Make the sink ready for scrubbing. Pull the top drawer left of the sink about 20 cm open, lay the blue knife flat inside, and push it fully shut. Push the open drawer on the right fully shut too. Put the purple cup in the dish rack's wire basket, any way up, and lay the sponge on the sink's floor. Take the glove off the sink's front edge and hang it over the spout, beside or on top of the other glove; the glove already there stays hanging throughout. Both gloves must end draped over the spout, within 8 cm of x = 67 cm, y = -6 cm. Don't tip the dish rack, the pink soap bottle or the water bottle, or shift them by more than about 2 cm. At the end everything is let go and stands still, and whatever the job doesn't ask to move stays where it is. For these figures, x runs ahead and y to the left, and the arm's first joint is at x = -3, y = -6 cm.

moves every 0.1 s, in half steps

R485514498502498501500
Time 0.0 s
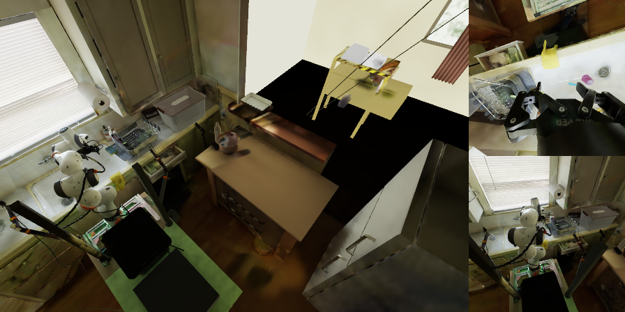C549 R211836540507599511417512446084e267761429

R473526495502496504500
R449546492503492507500
R429562490504490509500
R407582483504488512500
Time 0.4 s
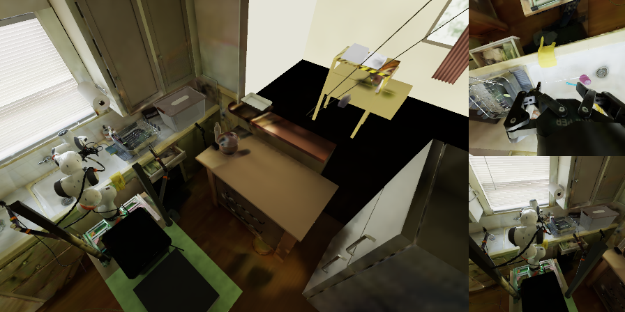C549 R204842539504599513419511442084e266760430

R392596481506486513500
R381608477507486516500
R375614475507486516500
R372616476507484516500
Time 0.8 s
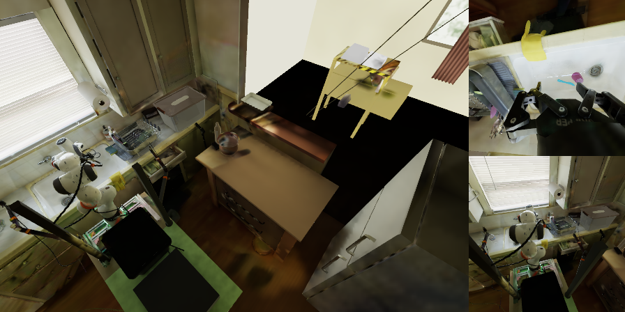C549 R190856536497599516423508437084e263759435

R373616479507484516500
R372618480507484516500
R372618480506484518500
R370620479506484518500
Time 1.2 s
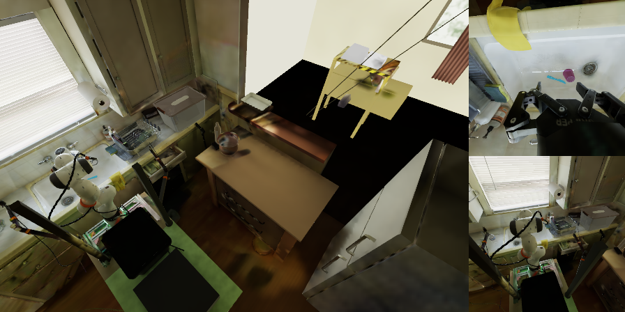C549 R169875532487597520430505428084e252758446

R369620481506484518500
R373622486505486515500
R377626491505486515500
R386624503505486515500
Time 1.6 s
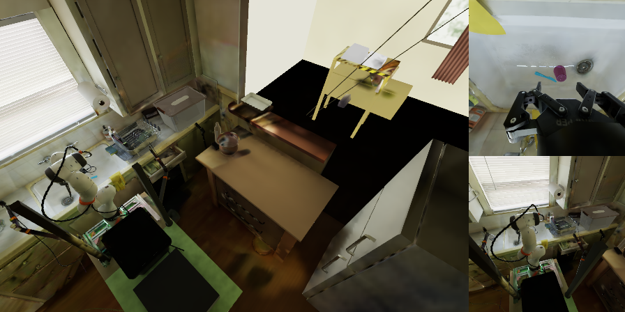C549 R153892528477595521437502423084e237760459

R391620513505486515500
R402618522506486513500
R410616529506486513500
R420608531507486511500
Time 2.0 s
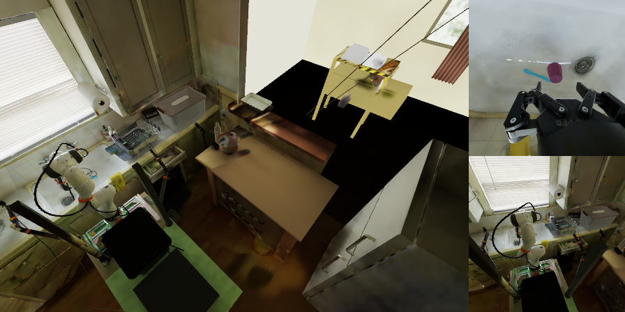C549 R141909529470593522442500418084e221768472

R431602533505488510500
R442586533506488509500
R451572534506488509500
R462552531506490506500
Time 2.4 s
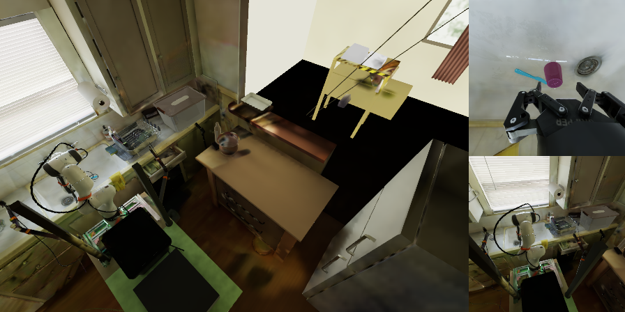C549 R134922531465591521445499416084e210778481

R471538529506490506500
R478520524505492503500
R483508520505494503500
R486500515503496502500
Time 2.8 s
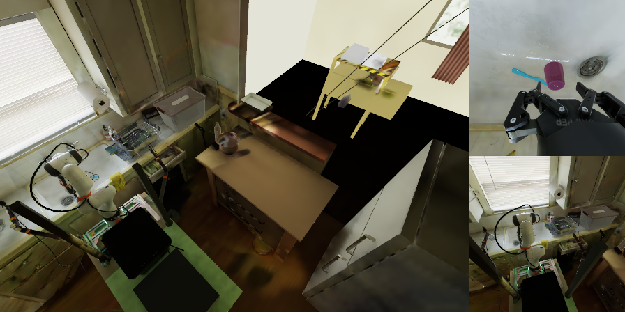C549 R132926533464591522447499415084e207782484

R488498512503496502500
R491498511
R492498509
R492498509
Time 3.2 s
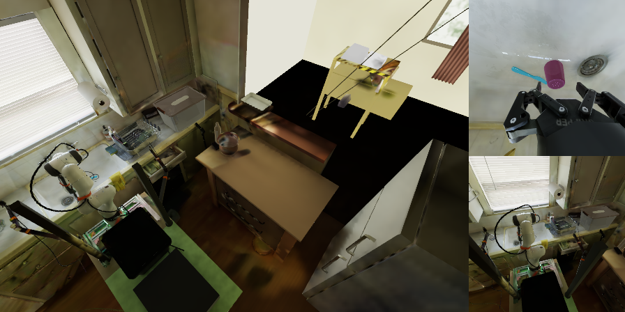C549 R131925534463590522448499415084e207782484

R496500507
R499502506
R501502503
hold
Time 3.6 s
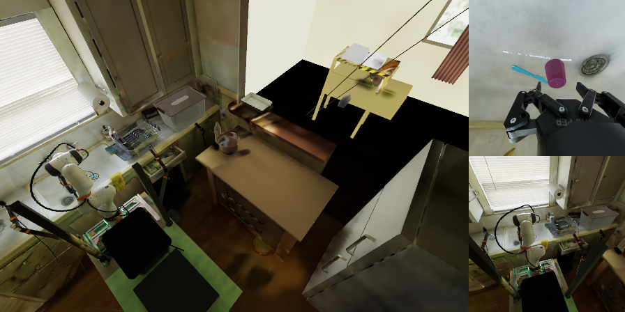C549 R131926535463590522448500414084e207783485

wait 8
R489514503
R478528510
R473542514
R470550515
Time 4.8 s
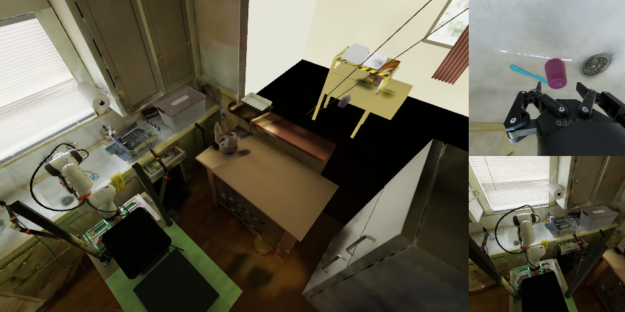C549 R129928535463590522449500414084e206785486

R473550514
R478536510
R482530510
R486524508
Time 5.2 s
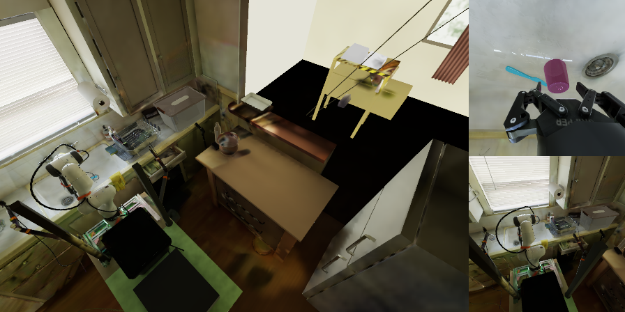C549 R127933537463590522449499414084e202790489

R486522508
R487522506
R489524507
R489524507
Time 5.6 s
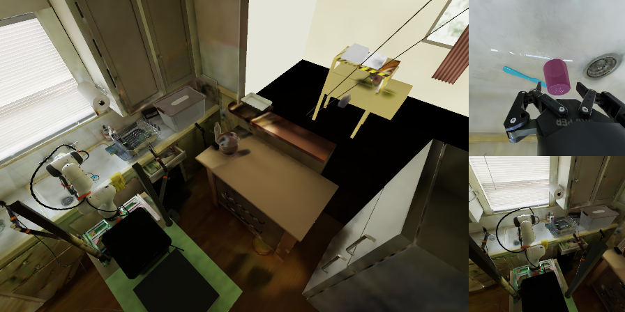C549 R125936537462590521449499414084e201792490

R490520508
R493514507
R494510506
R497506505
